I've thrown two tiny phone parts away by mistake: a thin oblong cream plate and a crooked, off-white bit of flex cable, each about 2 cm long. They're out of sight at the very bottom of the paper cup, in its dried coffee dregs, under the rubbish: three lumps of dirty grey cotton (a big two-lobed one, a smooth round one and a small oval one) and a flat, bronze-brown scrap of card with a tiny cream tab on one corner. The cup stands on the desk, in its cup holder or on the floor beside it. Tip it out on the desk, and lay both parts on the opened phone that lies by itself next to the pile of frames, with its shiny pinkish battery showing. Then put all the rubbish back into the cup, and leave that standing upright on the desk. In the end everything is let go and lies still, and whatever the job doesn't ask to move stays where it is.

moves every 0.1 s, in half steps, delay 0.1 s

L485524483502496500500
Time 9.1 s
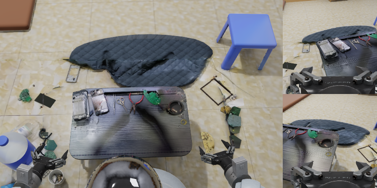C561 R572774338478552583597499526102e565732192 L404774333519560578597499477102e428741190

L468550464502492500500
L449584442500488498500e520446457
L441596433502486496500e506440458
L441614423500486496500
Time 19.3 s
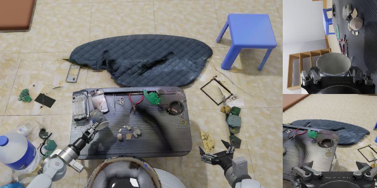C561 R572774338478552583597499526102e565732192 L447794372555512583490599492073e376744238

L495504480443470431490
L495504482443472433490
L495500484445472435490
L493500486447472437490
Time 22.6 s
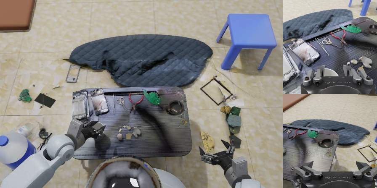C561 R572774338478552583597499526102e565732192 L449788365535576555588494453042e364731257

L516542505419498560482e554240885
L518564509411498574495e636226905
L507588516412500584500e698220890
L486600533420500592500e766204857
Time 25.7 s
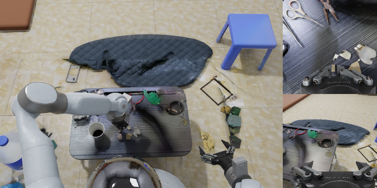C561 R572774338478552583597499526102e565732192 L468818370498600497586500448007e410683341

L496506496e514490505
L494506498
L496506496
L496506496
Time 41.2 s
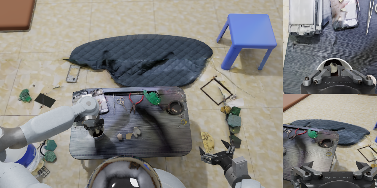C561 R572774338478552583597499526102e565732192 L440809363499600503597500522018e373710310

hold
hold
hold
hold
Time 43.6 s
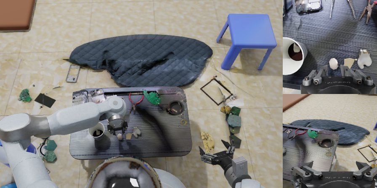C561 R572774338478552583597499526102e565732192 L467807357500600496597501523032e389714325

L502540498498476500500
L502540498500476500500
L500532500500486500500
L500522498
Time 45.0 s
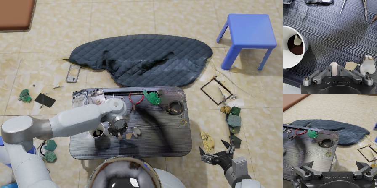C561 R572774338478552583597499526102e565732192 L468809356500600495592502539013e389716324

L467400513504508500490
L435420515508514500490
L403458516508516502490
L395484513508520502490
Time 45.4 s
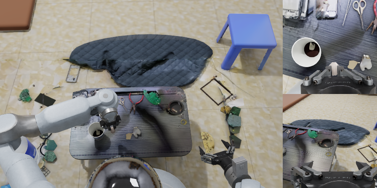C561 R572774338478552583597499526102e565732192 L458792358500600498594501533013e381708320

L407502510508516502490
L424508504506512502490
L462506500502506500490
L486502497
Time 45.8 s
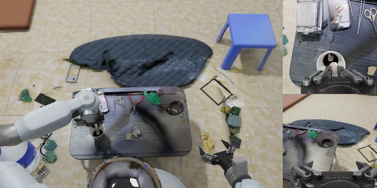C561 R572774338478552583597499526102e565732192 L441792361498600503597501523013e371703310

hold
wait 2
L502530496
L502558492
L499574486
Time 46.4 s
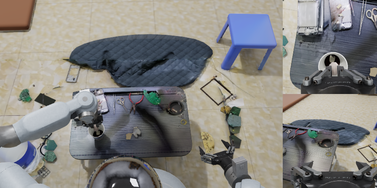C561 R572774338478552583597499526102e565732192 L441795361499600504597500522013e370704309

L499574488
L498552494
L496532496
L498512504500500500514
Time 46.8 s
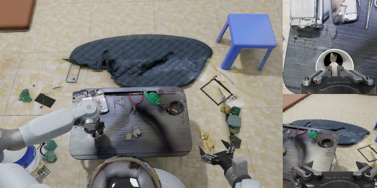C561 R572774338478552583597499526102e565732192 L441808359499600503597501522013e371709309

L498506502500500500514
L498504502500500500511
L498502500
hold
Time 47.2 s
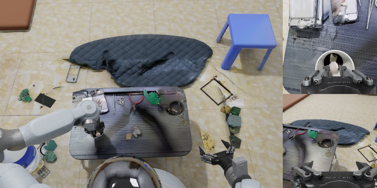C561 R572774338478552583597499526102e565732192 L440809359499600503597500522025e371709309

hold
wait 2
L500464502
L500428502
L510408508502508500518
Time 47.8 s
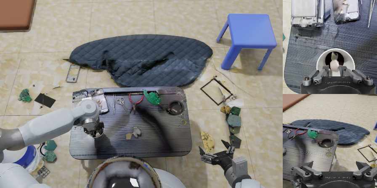C561 R572774338478552583597499526102e565732192 L440805358498600501597501523025e371708309

L516408509502516500518
L532442505502536500513
L544472506502554500500
L554496498498562500500e526474539
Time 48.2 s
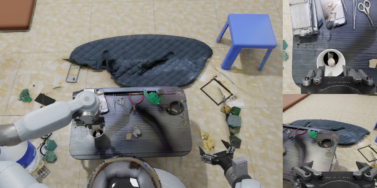C561 R572774338478552583597499526102e565732192 L443791360498600502600502504043e371701312

L554502500498564500500e532462546
L546504504500564504500
L546506502498562504500
L528508505500566508500e642276581
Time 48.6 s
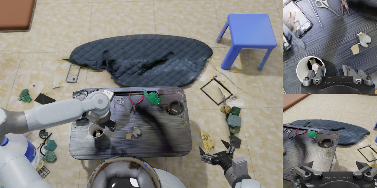C561 R572774338478552583597499526102e565732192 L457793360502600500591498459043e381688322

L518510511502568510500e650330557
L520514509502568510500e632398538
L530518507500564508500
L538522506500562506500
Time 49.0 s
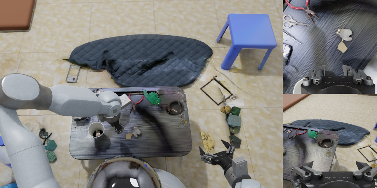C561 R572774338478552583597499526102e565732192 L466795362498600500560501420043e407658335

L546526502498562504500e581494522
L548532496496562502500e589496520
L546534502498562502500
L532548505500542502500
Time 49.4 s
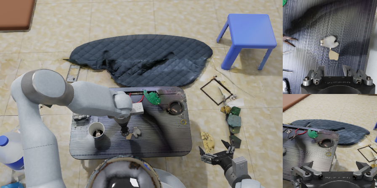C561 R572774338478552583597499526102e565732192 L476801363497600500516501401043e423658339

L520562501500524502500
L506542496498510502500
L502514496e500516504
Le492506502
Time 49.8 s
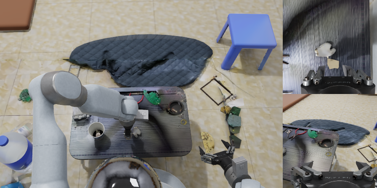C561 R572774338478552583597499526102e565732192 L480810364495600501500501400043e432663342

hold
hold
hold
hold
hold
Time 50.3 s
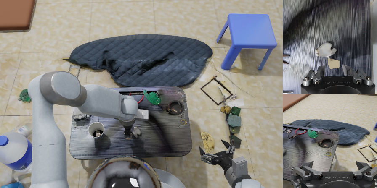C561 R572774338478552583597499526102e565732192 L480810364495600501500501400043e431664342

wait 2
L502522500500502500500
L502542500500506500500
L500540498
L498526500e494528506
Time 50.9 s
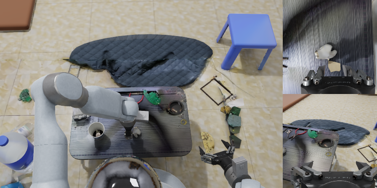C561 R572774338478552583597499526102e565732192 L481814364496600500498500400043e432667343

L498514502e488522503
L502512498
L502508496
L502508496
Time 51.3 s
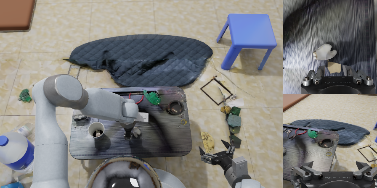C561 R572774338478552583597499526102e565732192 L481817364496600500498500400043e431671344

L500506496500500500492
L500506494500500500492
L500506494500500500484
L500508494500500500488
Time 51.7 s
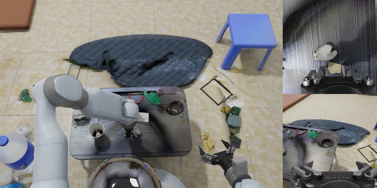C561 R572774338478552583597499526102e565732192 L481817364495600501498501400036e431672344

L498506494500500500492
L498504494500500500495
L498506494500500500495
L498506494500500500495
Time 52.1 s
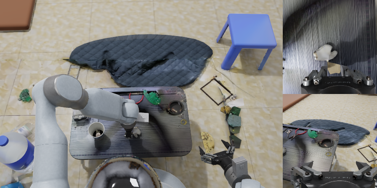C561 R572774338478552583597499526102e565732192 L481817364496600501499501400031e431672344

L498506494500502500505
L498506494
L498506494
L498506494
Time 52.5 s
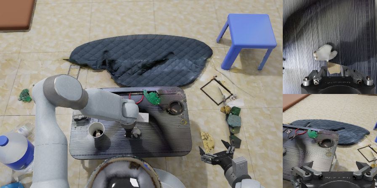C561 R572774338478552583597499526102e565732192 L481817364496600501498501400031e430671343

L498476494
L498446494
L498408500
L500388502
L468400503500500498500
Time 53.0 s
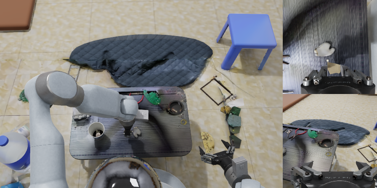C561 R572774338478552583597499526102e565732192 L480805363495600501498500400031e427662341

L436418503500500496500
L400458505500500496500
L386486505500500496500
L378504500498498496500
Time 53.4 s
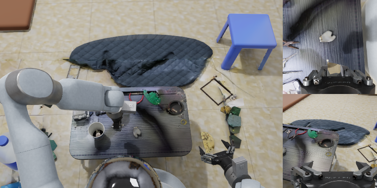C561 R572774338478552583597499526102e565732192 L467792365499600501497501400031e415649333

L380504500
L396506501500498498500
L416510500500500496500
L454506498
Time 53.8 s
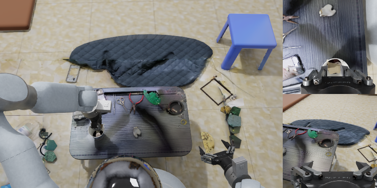C561 R572774338478552583597499526102e565732192 L445793366502600501498501400031e401647327

L482502497
hold
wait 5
L502518500
L504536500
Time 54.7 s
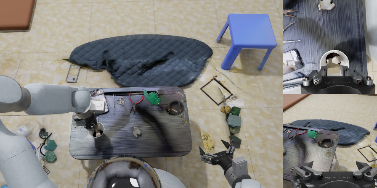C561 R572774338478552583597499526102e565732192 L441794366503600501498501400031e398648326

L506548496
L506548496
L506536498
L502526500
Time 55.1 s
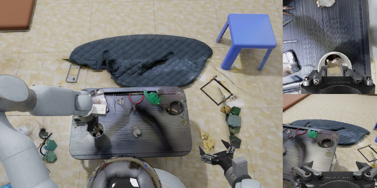C561 R572774338478552583597499526102e565732192 L442802365503600501498501400031e400653329

L502514502500498500514
L502508502500500500507
hold
hold
